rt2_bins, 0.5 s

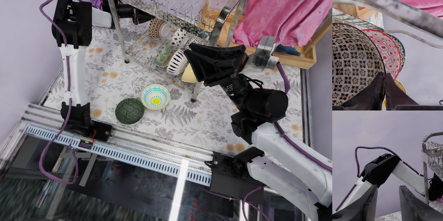R 169 -47 386, 30 76 58, 95 -28 -13, 25. L 542 186 146, 43 -90 -8, -11 -14 98, 2. Camera -135 -64 705, 39 11 -91, 26 -96 0

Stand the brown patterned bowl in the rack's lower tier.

0 128 128 128 128 128 128 188 128 129 128 128 128 127 188
